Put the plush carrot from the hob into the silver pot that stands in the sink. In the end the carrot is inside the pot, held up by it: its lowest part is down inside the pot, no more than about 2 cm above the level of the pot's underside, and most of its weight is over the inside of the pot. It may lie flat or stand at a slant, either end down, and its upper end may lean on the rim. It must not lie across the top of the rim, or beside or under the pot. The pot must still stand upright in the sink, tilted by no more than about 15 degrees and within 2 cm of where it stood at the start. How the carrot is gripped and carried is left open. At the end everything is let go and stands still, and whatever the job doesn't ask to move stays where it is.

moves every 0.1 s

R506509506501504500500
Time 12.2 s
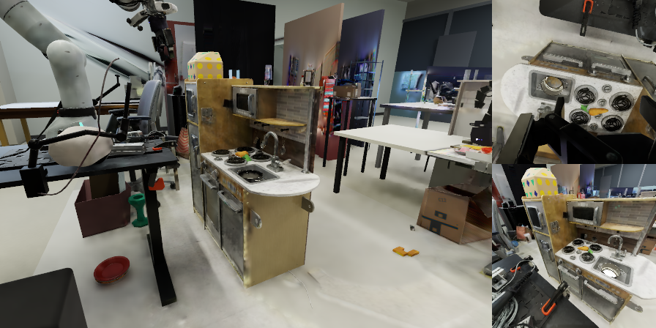C519 R415483541517598502438509578084e291406502

R513518513503508501500
R520528521504512501500
R524535526505514502500
R524536527505514502500
R525536527505515502500
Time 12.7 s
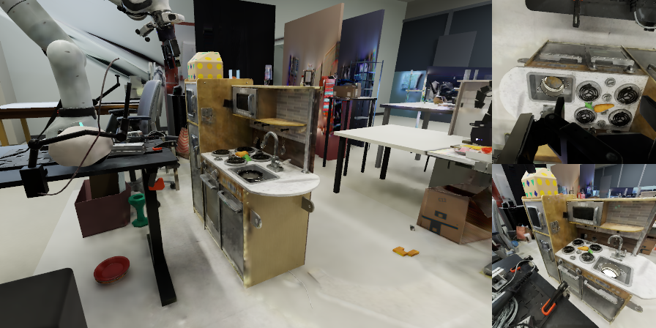C519 R422493547517598505448505585084e299402506

R525535528506516502500
R526535529506517502500
R521526523505513502500
R523526524504513502494
R525526525505514502494
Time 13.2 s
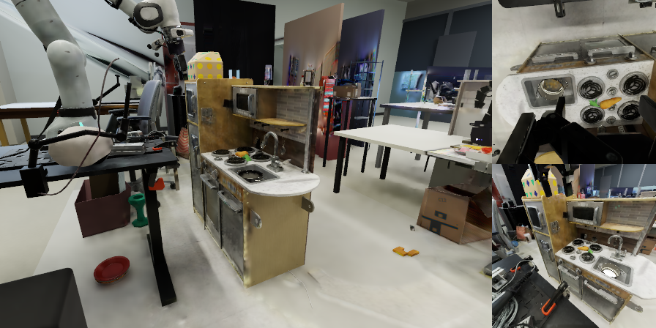C519 R429505555516598508463499593080e313399512

R528529529506516502500
R523525524505513502500
R524527525504513502500
R526528526505514502500
R528531529505515501500
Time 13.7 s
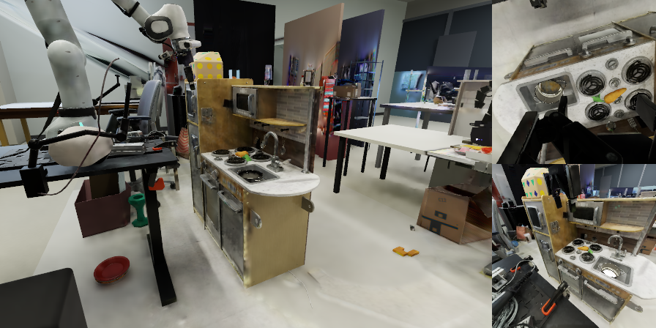C519 R436514562516598510477494597077e325398518

R523526524504513501500
R524528525504513502500
R525529526505514502500
R528531529506516502500
R523526524505513501500
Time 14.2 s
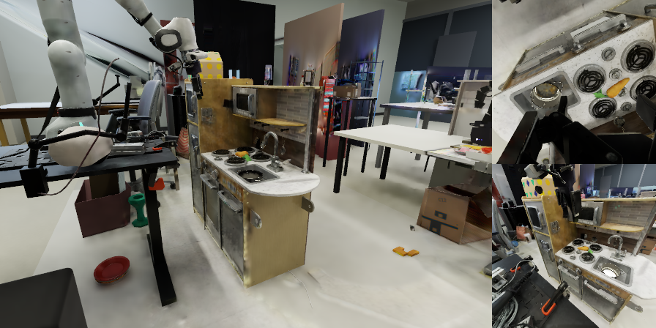C519 R444525570516598513494487599077e340400526

R524528525505513501495
R525530526505514502495
R528533528506516502500
R524527524505513502500
R525529524505513501500
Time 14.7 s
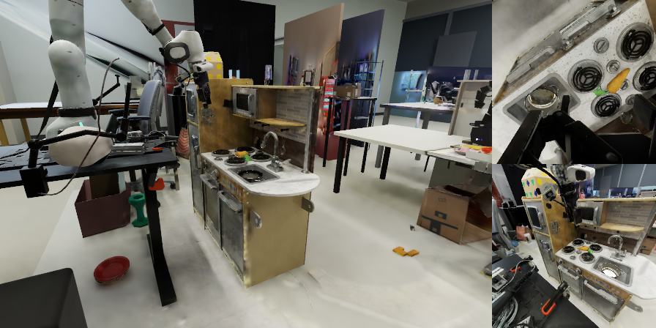C519 R452536578516597516510482598073e352405533

R526531525505514501500
R527533528506516501500
R522528524504513501500
R523530524505513502500
R525531525505514502500
